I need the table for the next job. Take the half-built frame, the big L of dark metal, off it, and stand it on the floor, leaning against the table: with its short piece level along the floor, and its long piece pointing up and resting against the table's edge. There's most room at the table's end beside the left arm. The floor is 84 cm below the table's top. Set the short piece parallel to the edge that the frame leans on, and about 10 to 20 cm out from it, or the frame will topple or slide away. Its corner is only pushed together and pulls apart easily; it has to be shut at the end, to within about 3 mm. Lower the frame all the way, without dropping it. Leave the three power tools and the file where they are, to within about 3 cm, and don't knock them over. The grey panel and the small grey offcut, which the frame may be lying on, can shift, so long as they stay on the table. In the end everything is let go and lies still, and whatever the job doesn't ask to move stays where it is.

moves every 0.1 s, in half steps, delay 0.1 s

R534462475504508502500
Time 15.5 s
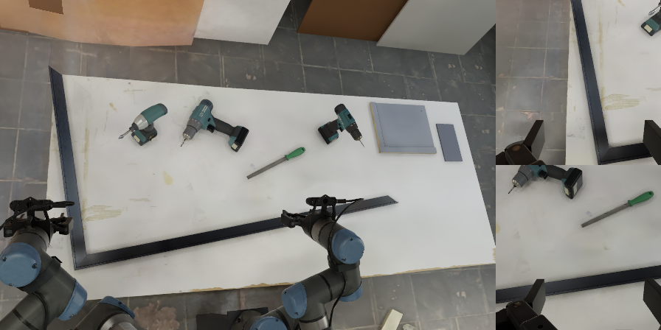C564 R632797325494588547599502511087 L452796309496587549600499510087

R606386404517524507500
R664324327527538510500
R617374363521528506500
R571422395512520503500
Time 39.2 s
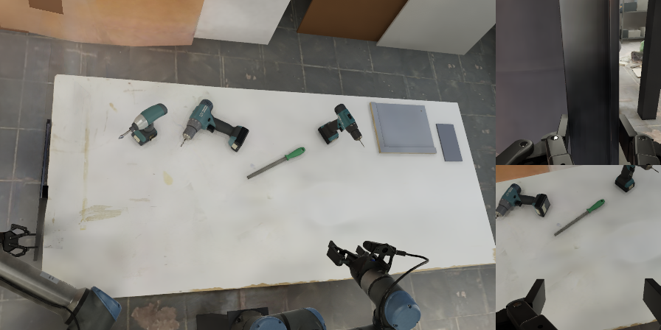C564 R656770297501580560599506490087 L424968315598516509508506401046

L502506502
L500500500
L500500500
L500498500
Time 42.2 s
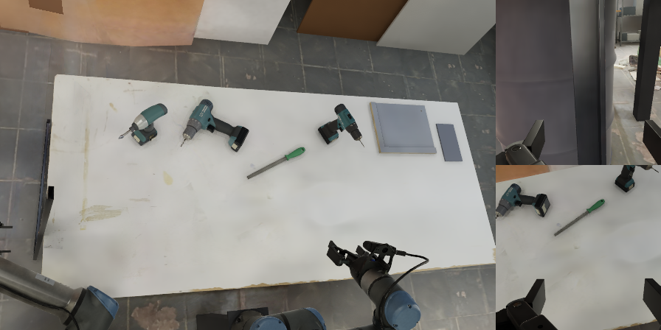C564 R656770297501580560599506490087 L405953314598516509508505400087

hold
hold
hold
hold
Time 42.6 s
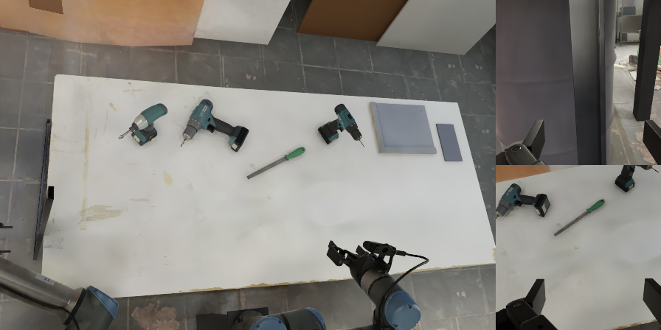C564 R656770297501580560599506490087 L405953314598516509508505400087

hold
hold
hold
hold
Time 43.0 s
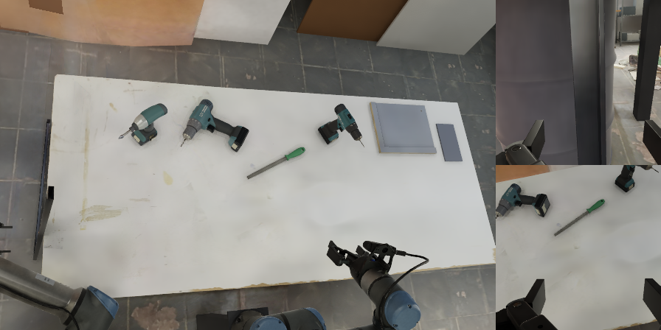C564 R656770297501580560599506490087 L405953314598516509508505400087

done
